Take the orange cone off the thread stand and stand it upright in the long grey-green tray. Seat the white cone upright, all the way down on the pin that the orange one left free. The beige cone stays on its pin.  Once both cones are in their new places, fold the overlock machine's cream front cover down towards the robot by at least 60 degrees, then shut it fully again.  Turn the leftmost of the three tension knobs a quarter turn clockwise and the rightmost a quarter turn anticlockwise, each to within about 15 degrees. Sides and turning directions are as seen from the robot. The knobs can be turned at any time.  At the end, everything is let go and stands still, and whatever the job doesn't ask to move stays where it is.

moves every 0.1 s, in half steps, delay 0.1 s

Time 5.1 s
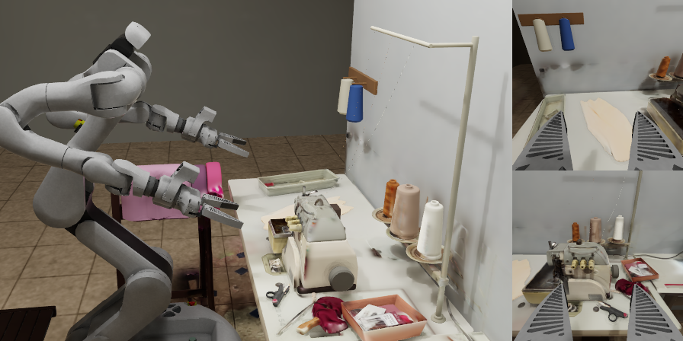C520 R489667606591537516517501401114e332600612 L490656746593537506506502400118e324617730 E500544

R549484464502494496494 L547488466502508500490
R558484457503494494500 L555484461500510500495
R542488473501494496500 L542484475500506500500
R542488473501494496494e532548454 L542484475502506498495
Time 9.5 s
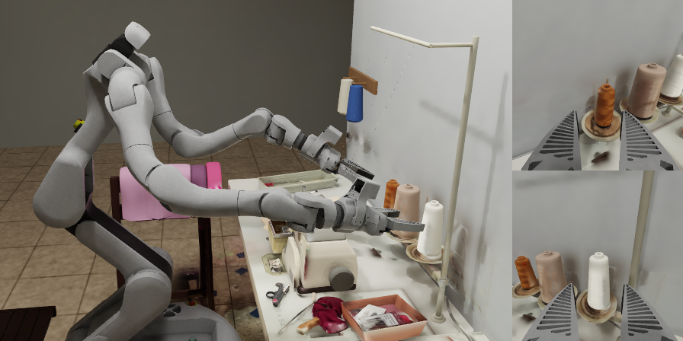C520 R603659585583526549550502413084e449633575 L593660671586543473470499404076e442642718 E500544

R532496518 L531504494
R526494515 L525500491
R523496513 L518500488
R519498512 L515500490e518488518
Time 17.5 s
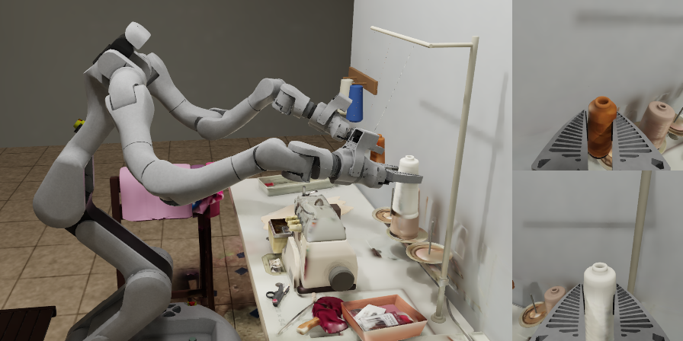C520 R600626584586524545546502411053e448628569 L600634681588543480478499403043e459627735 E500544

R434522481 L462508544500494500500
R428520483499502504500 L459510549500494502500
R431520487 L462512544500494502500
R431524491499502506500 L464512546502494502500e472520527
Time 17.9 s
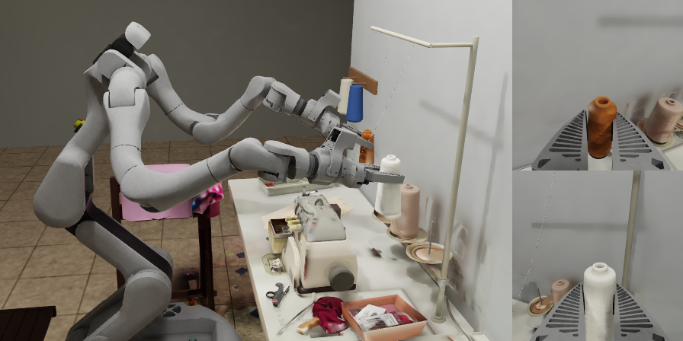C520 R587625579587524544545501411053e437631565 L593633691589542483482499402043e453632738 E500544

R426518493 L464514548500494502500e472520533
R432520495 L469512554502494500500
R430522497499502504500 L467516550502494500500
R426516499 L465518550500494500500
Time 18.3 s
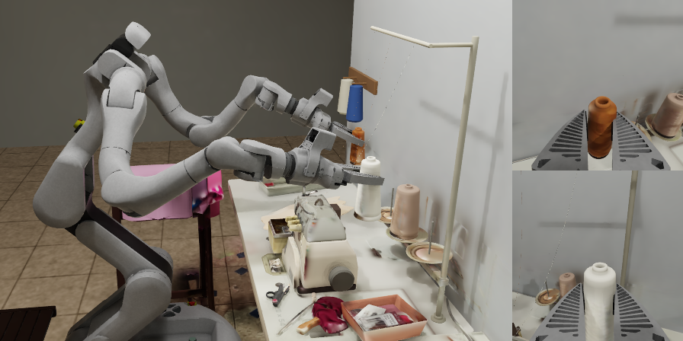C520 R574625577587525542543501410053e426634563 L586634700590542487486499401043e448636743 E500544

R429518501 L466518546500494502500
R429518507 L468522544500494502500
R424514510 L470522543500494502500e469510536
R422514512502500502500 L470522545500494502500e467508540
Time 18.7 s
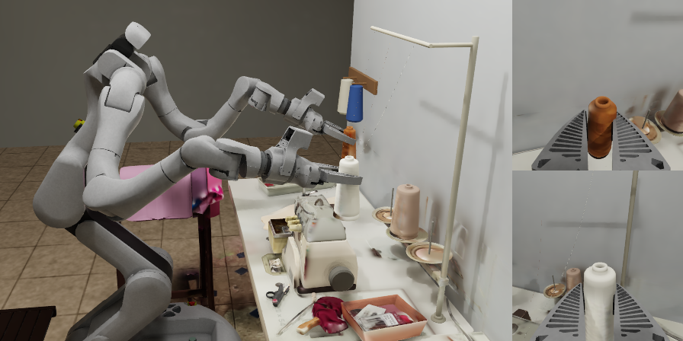C520 R560625576588525541543500409053e415637564 L580637709590543491490499400043e442640746 E500544

R444514511 L481512540
R449514524 L480516534500496500500
R441508535 L477520537500496500500
R434508542500502502500 L474522543500494500500
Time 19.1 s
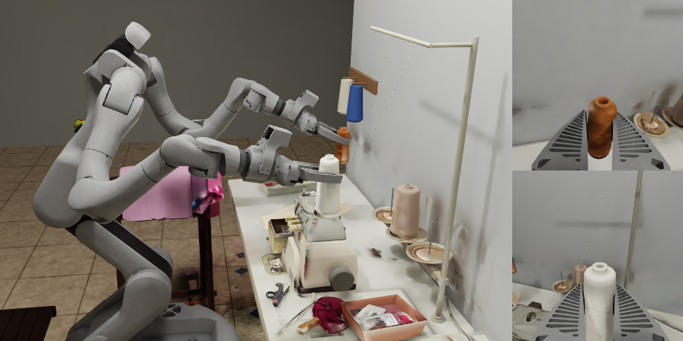C520 R549625580588525541543501410052e406640567 L576639718590543494494499400043e437641752 E500544

R454510528 L480516528
R465510538 L480518528500496500500e472502529
R467508552 L477520535500496500500e465502534
R463506566 L476524549500494500500
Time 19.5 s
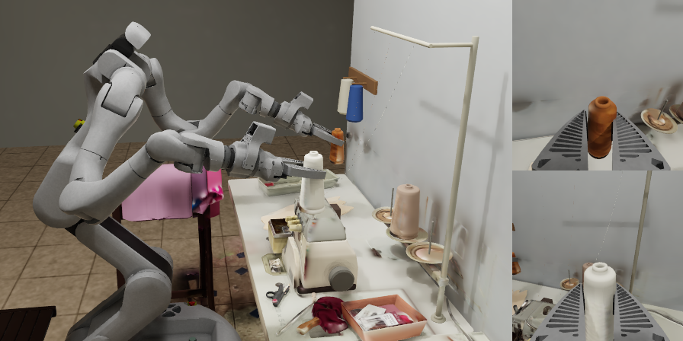C520 R540625588588525541542501409052e399643571 L572642724590543497497499400043e432643756 E500544

R472506545 L482518530
R479506550 L481520526500496502500
R484506560 L477520535500494500500
R482504574e488508517 L472524543e457500533
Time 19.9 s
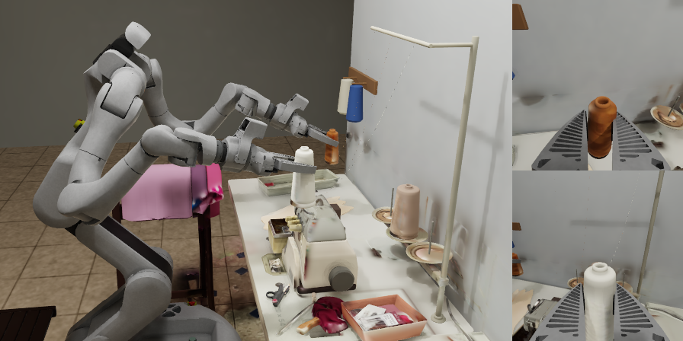C520 R535626598588526540541501409052e396646576 L568645732590543500500499400043e426644760 E500544

R487500551e483500504 L480520532500496500500e468496530
R487504551 L482520532500496502500
R488502563 L479520540500494500500
R484500575 L474522543500494500500
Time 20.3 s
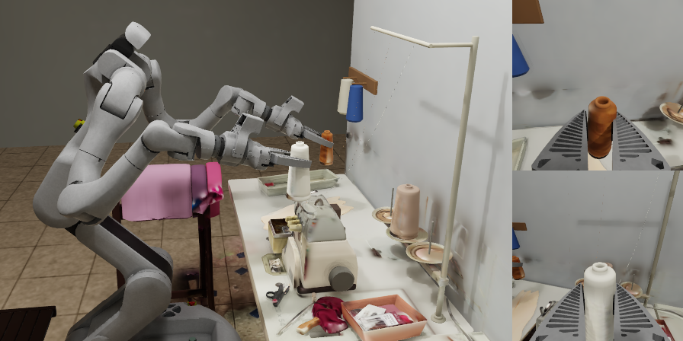C520 R533626610588526540542501409052e395647579 L564648740590543503503499400043e419644764 E500544

R492498549e491494495 L480518530
R492496549e486488484 L480518532500496500500
R488502561 L479518540500494500500
R484500575 L474524547500494500500
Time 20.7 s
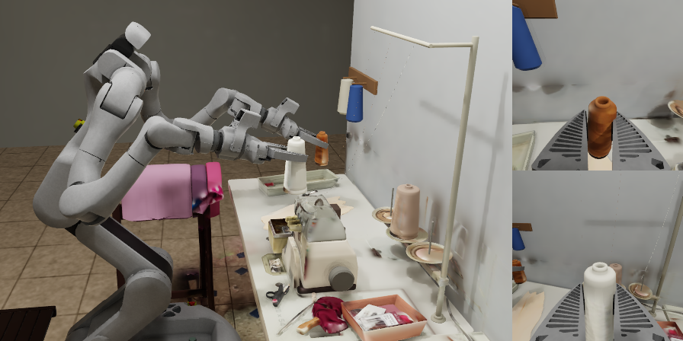C520 R531626622588526540541501409052e395648579 L560651747590543506507499400043e413644767 E500544

R492498549e500494488 L482518532e467492520
R492496549e499486476 L480520534500496500500
R490502563 L477520539500494500500
R486498575 L472524543500494502500
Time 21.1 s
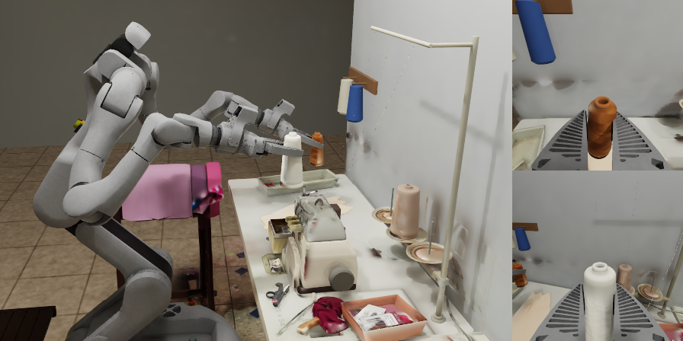C520 R529627634588526540541502409052e396648579 L557654754590543508510499400043e406643771 E500544

R492492547e516492482 L482518530
R494492548e522486471 L482518530500496500500
R494500564 L477518539500494500500
R495494574 L472522547502494500500
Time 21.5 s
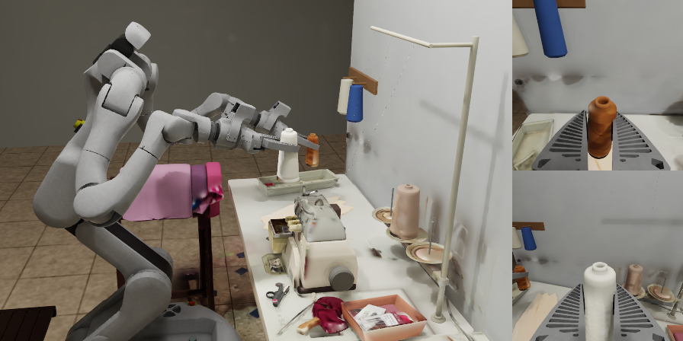C520 R526627646587527540542502409052e402648578 L553658762590543511513499401043e400642772 E500544

R500486546 L482518530
R513488544501506496500e562508516 L480520532500496500500
R521496559500510498500e583518545 L476520543500494500500
R530486564501512496500 L474526549500492500500
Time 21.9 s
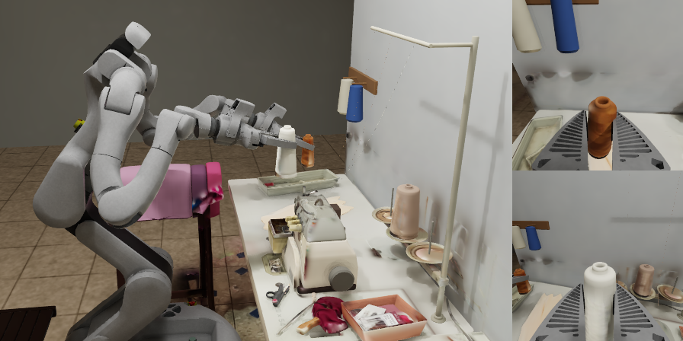C520 R526629659588527539540502408052e411651585 L549660769589543514516499401043e394641774 E500544

R525480539501508496500 L482520532
R538486537504516499500e500530710 L480520532500496502500
R558492538504522501500 L476520543502494500500
R563498544504522501500 L472526549502494500500
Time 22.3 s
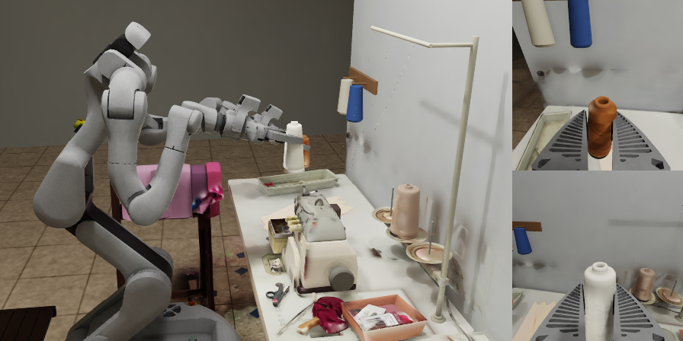C520 R533627666592526530531500405052e417657614 L545663776589543517520499402043e388640774 E500544

R543496524502516500500 L480520532
R547494512504516501500e508488562 L482518530500496502500
R564498504502524500500e514484564 L479518536500494500500
R573500513502526500500 L477522541
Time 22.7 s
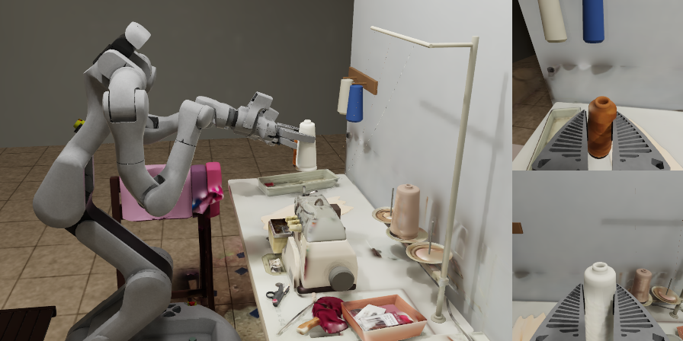C520 R543628670595526517517500402052e419656630 L541666783588543520523499403043e383639775 E500544

R545496508502516498500 L483518526
R546494502502514498500 L485516522500496502500
R561498496502522498500e515476556 L485514526
R566498500502522498500e514470566 L484514530500496500500
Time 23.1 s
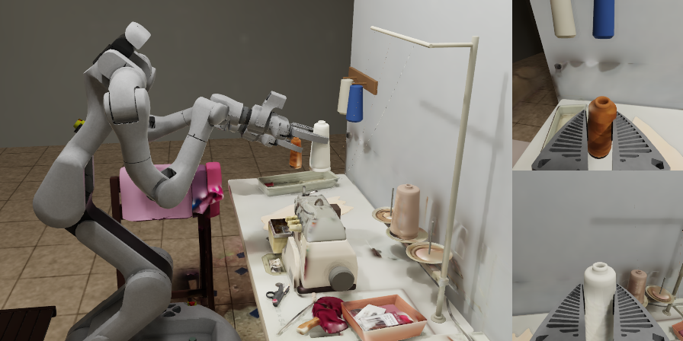C520 R554628670597526504504501400052e423652639 L538669789588543522525499403043e379638775 E500544

R565500510502518500500 L485518526
R568500503502520500500 L486520528502496500500
R565496494502520498500 L487518526
R566496492500516498500e524464547 L489518525
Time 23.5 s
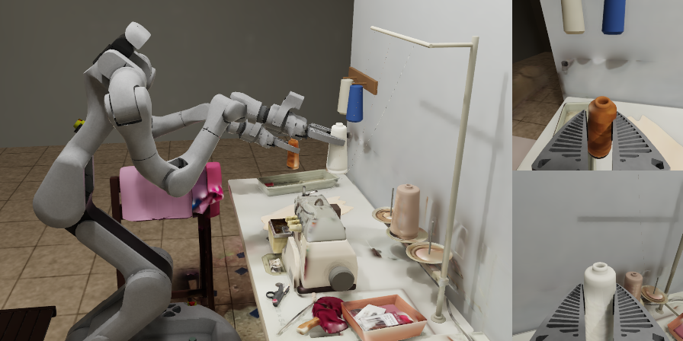C520 R567630670596526490490501401052e428647649 L536672794587543524527499404043e377637775 E500544

R570498489500514498500e524460547 L488522529
R560502502502512500500 L489522527
R563500496502510498500 L489522525500498500500
R568500487500510498500 L491524525e493502495
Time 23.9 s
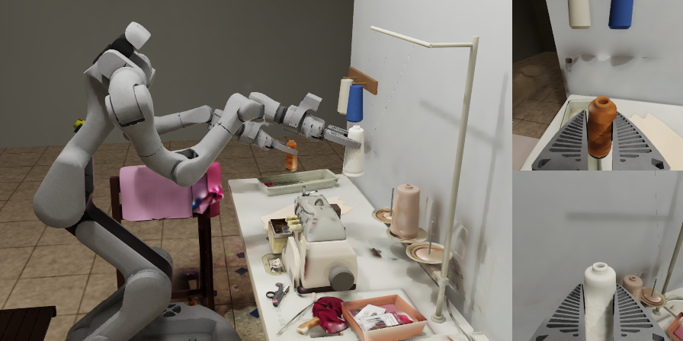C520 R580632667594527481480501402052e434640656 L534675798587543524527499404043e375636775 E500544

R562500486500508498500 L493522525
R562498488501506496500 L493526523
R562500486 L493526525
R558500485498504498500 L493526521
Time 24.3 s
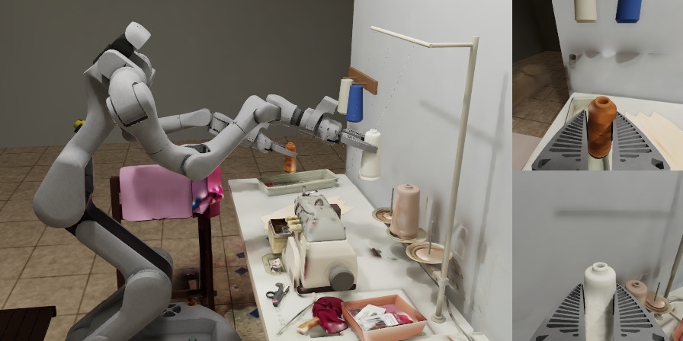C520 R593634664593526476475502403052e442636657 L533680803587543524528498404043e374636775 E500544

R535496492 L494516513
R529496498 L496516514
R529500496 L496520516
R529500492500502498500 L496520516
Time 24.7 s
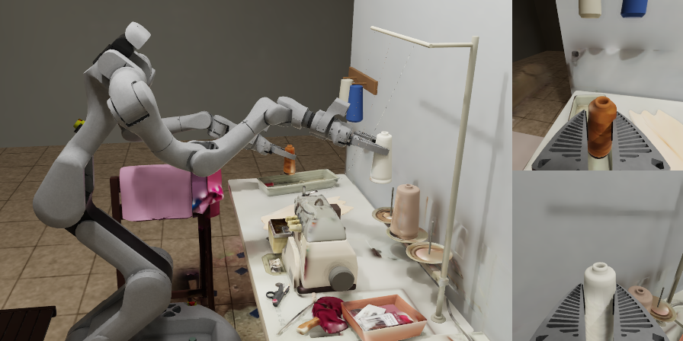C520 R600635662593526475473501404052e448632657 L533683806587543525528498404043e373636775 E500544

R525498495 L495516511
R520498499 L495514507
R516498498 L497512508
R512496498500502500500 L497510506
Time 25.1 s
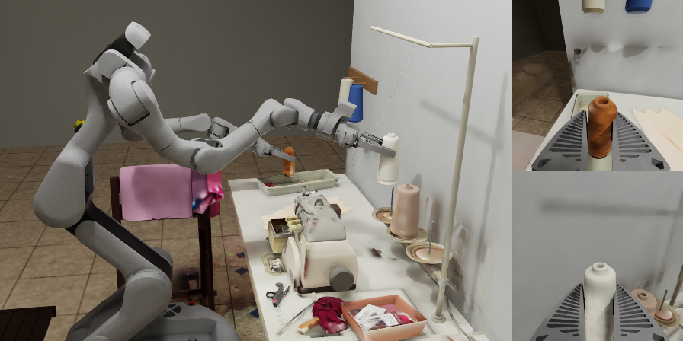C520 R605636661593526474472501404052e451631656 L532686808587543525528498404043e373636775 E500544

R510496499 L497508506
R510496501 L498508504
R510498499 L498508504
R510498499 L498508504
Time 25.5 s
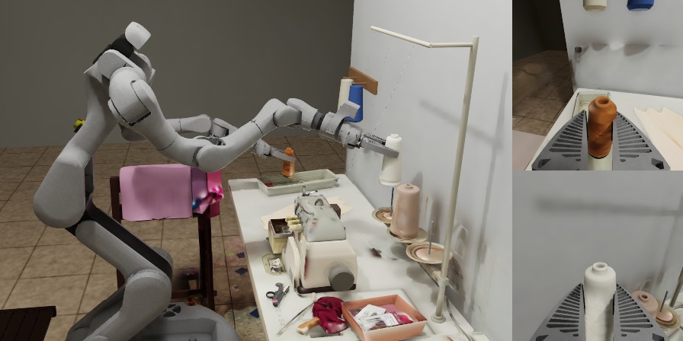C520 R607636660593526473471501404052e453629656 L532687809587543525528498404043e373636775 E500544

R506496501 L498506504
R504496502 L498504502
R502496502e505502493
R502496502e503504492
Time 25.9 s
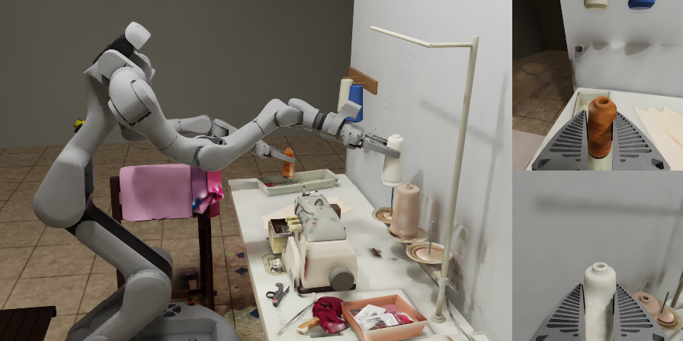C520 R608636660593526473472501404052e454629656 L532688810587543525528498404043e373636775 E500544

R500494500
R500494502
R500496502
hold
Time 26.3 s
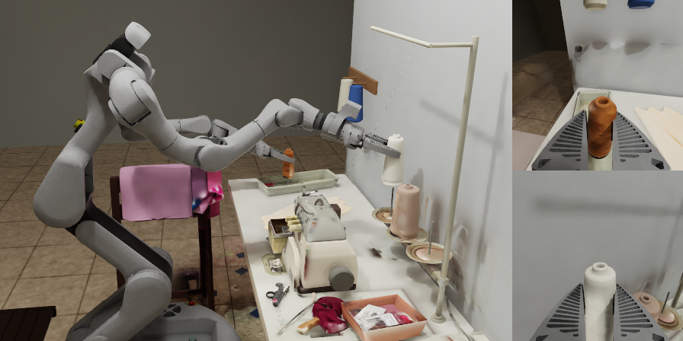C520 R608636660593526473471501404052e455629655 L532688810587543525528499404043e373636775 E500544

hold
hold
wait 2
R498514498 L500510500
R498528500 L500524500
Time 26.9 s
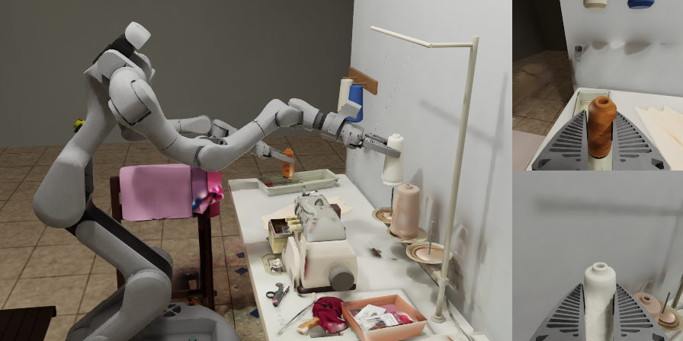C520 R608636660593526473472501404052e454629655 L532688810587543525528499404043e373636775 E500544

R498540500 L500530500
R498542500 L502526502
R498538498 L504524502
R498536500 L504524502
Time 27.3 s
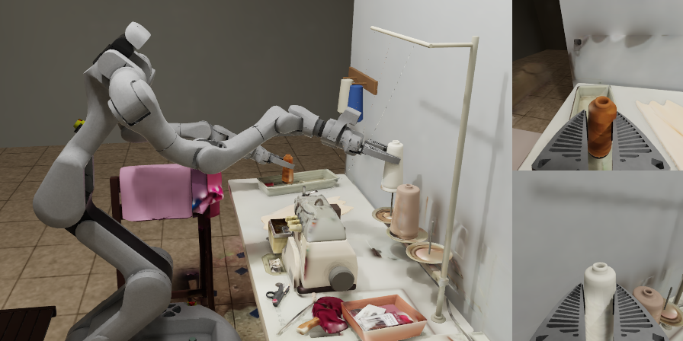C520 R608642660593526473472502404052e453631654 L531695809587543525528499404043e374637775 E500544

R498546500 L504522501
R498560500 L504518501
R496566498 L504512501
R496560498 L504506502
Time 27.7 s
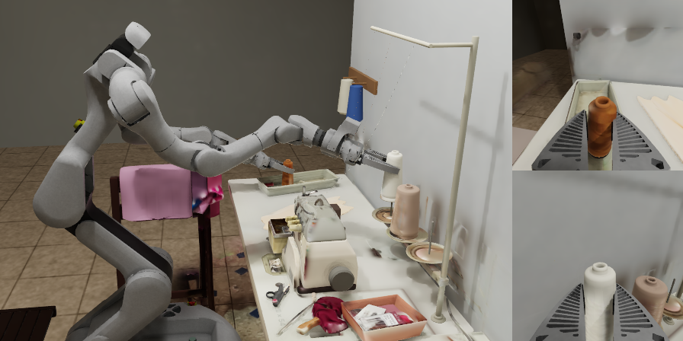C520 R609651660593526473472502404052e452632654 L532700809587543525528499404043e375638774 E500544

R498548500 L504502501
R498540500 L504502501
R498532500 L504502501
R498528500 L504500501
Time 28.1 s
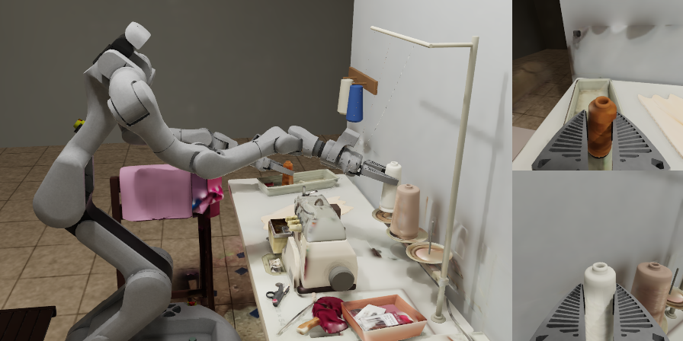C520 R608659660593526473471502404052e451633653 L532702810587543525528499404043e375638773 E500544

R498518500 L504498501
R498514500e502506488 L502500500
R498514500e502506488 L502500500
R499514494 L502500498
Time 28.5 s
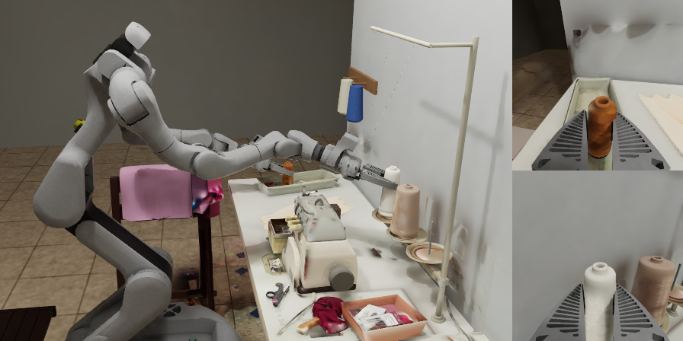C520 R608663660593526473472501404052e451634652 L532702810587543525528499404043e376639773 E500544

R498508498 L502500498
R498510500 L502502498
R498514500 L502504500
R498516502 L502506500
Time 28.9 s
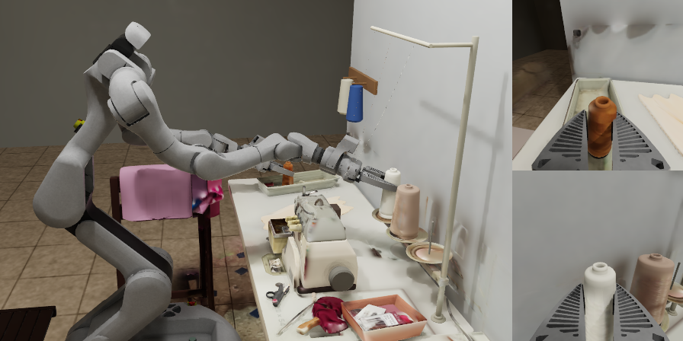C520 R608664660593525473471501404052e452634651 L532702810587543525528499404043e376639773 E500544

R500512502 L502506498
R500508502 L500506498
R498508502 L498504498
R498508502 L498504498
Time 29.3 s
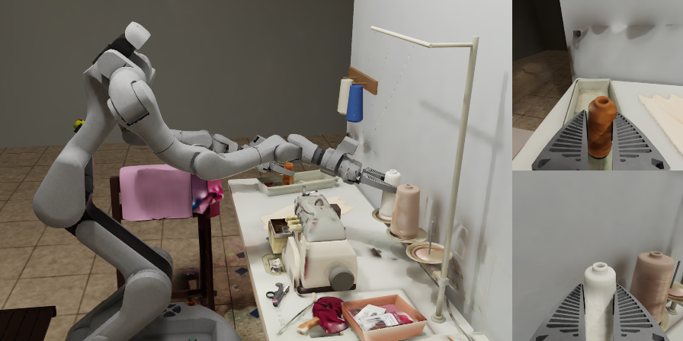C520 R608665660593525473471501404052e452634651 L532702810587542525528499404043e376639773 E500544

R498508502 L498504498
R498506502 L498504498
R498506502 L500504498
R498506502 L500504498
R498506502 L498504498
R500506502 L498504500
R500504502 L498504500
R500504500 L498504500
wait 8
R500504500500500500533 L500502500500498500532
R500504500500500500533 L500502500500498500532
R500498498500502498520 L502496502500500498520
R500494498 L504492502
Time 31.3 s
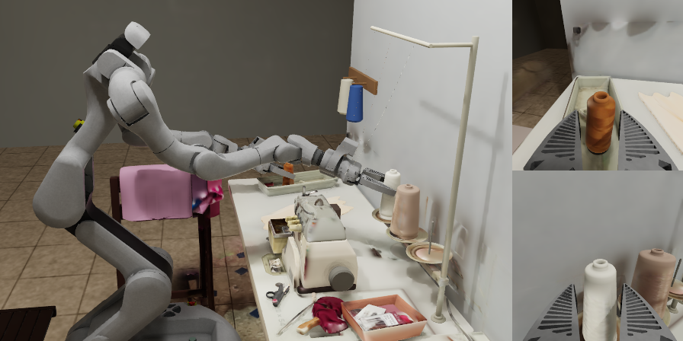C520 R608666660593526473472501404082e451634651 L531704809587544525528499404071e376639772 E500544

R502492498 L503490504
R502492500 L502494502
R502494500 L502494500
R475486507 L500490500
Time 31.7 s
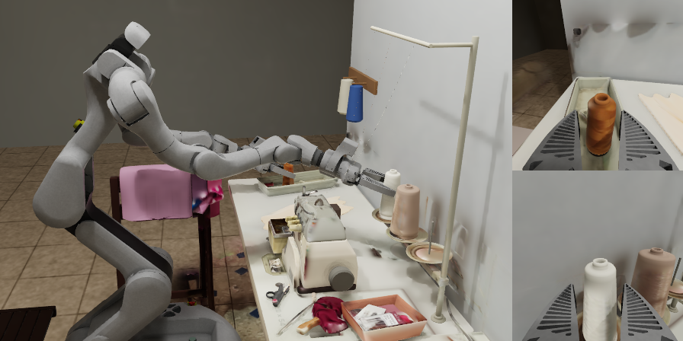C520 R608666660593526473471502404084e451635652 L532703810587543525528499404073e376639773 E500544

R446478515 L496484499
R432488524 L492486497
R431492521 L491486495
R429490521 L488484496
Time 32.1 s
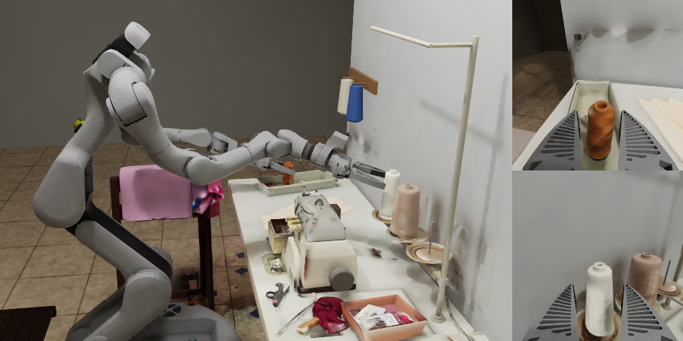C520 R599661663593524472471502404084e444638652 L532699810587542525528499404073e375638773 E500544

R444496515 L490490497
R446498515499498504500 L491488495
R437492516 L488482496
R429492517500496502500 L489478495
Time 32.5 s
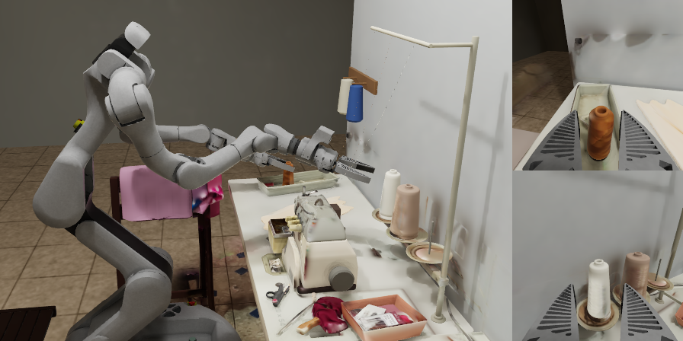C520 R587657666593525473471502404084e435642652 L530695809587542525528499404073e373637773 E500544

R429496515500494500500e429518505 L487480494
R428498511498492500495e423518502 L489480495
R423506516499490504495 L489480495
R424506512500490502493 L489482495
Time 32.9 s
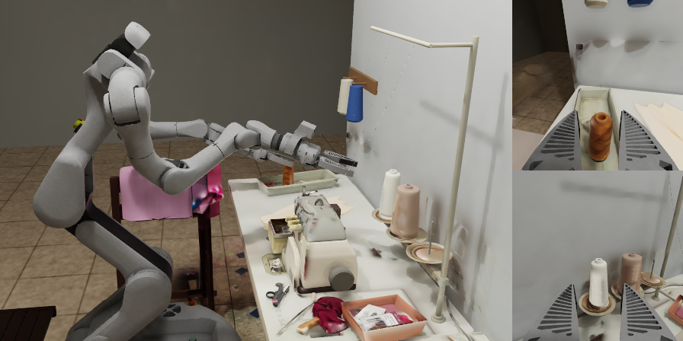C520 R574653669594524477476502403080e422646652 L529690809587542525528499404073e370636774 E500544

R425504506500490500500 L489482495
R441508503498492502500 L491490495
R439506504498490502494e435506488 L493492495
R431502507498488500495e423504484 L490490497
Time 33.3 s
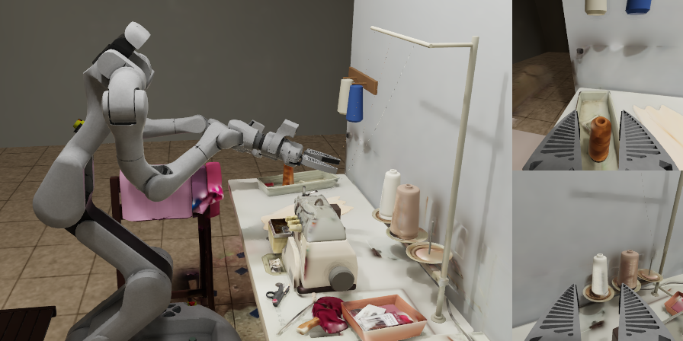C520 R561652671596523483482502402073e410650648 L527685808587542525528499404073e368635774 E500544

R420508510500488502500 L490486497
R451512504498494504500 L493496495
R452512500496492501495 L495494495
R436506500494490499495 L492490497
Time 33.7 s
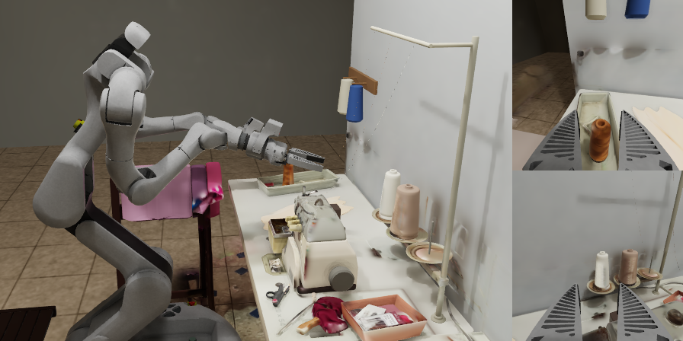C520 R550651673597522489488502401068e398650644 L526683808587542525528499404073e367634775 E500544

R432510497494490499500e428498465 L492488497
R433516489490488501494e425496458 L491488495
R427522487490486501495 L491486495
R434524483488488500500 L491488495
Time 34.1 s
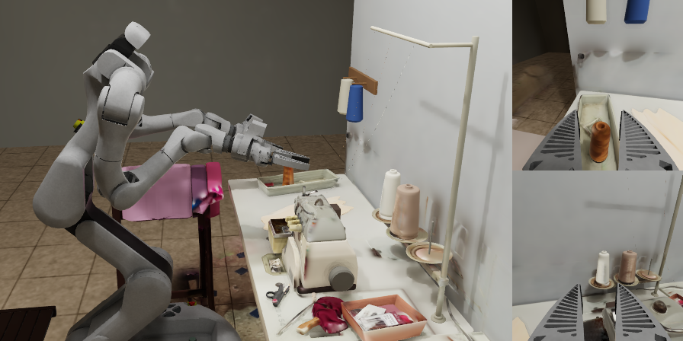C520 R538651671598520495496497400059e386651635 L525679808587542525528499404073e366633775 E500544

R436526478484488498495 L491488495
R437526470482486498495e434486415 L490486497
R441526472482486498500e439480422 L492488497
R444532467480488497495 L493490495
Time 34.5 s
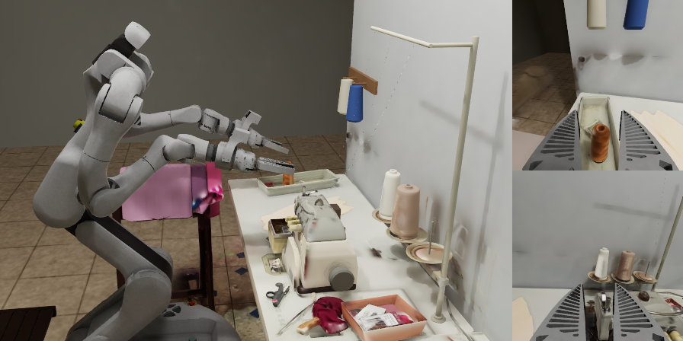C520 R525655665598518502505485401052e374649617 L524675807587542525528499404073e364632775 E500544

R445534461478488497495 L493488495
R447534461478486497500 L493488495
R447536459476486497496 L491486495
R445536459476486497495 L491484495
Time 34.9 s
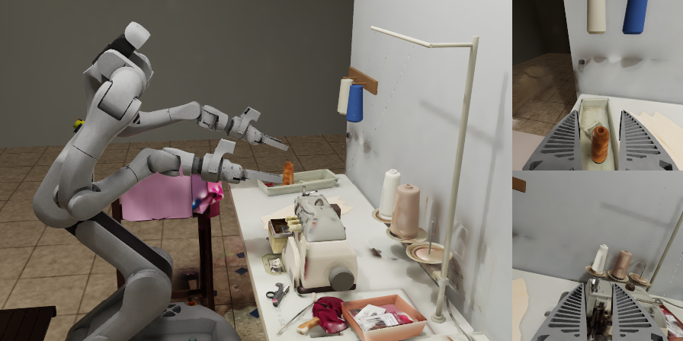C520 R517659658598516507511473404046e366645602 L523671807587542525528499404073e363631775 E500544

R455530470482490498500 L491490495e497504494
R462530463480490497500 L491488495e497506494
R468534450476488495500 L490482497
R472530466482490498500 L495486495
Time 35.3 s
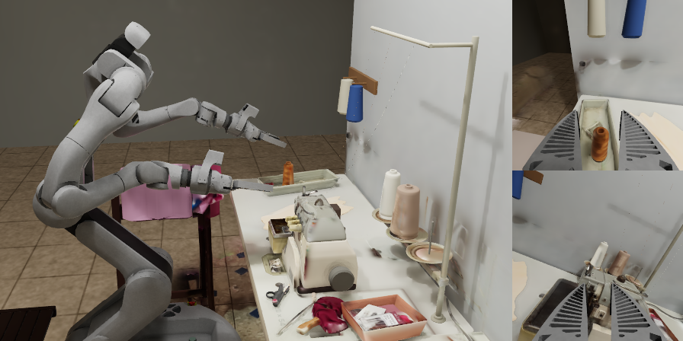C520 R510663649598514512516459410042e363637587 L521668806587542525528499404073e362631774 E500544

R483534463484492498495 L495488495
R495536445482492496495 L493484495
R493532461486494500500e496470465 L492488497
R501532462488494500500e499478476 L493488495
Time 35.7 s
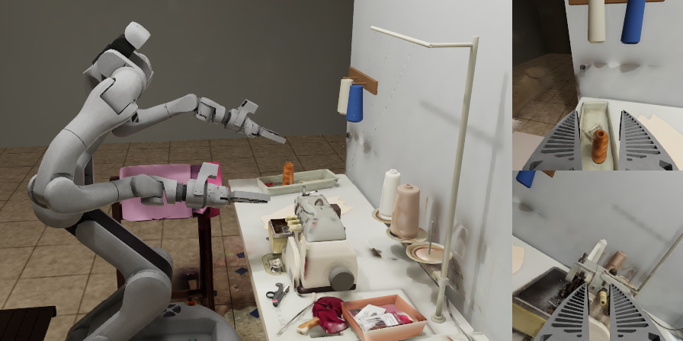C520 R508668640598512515519448417036e363630575 L521664806587542525528499404073e361631774 E500544

R517530448486494496500 L491484495
R511530461490496499500 L493490495
R513528461490496499500 L493490495
R522528452490496499500 L492488497
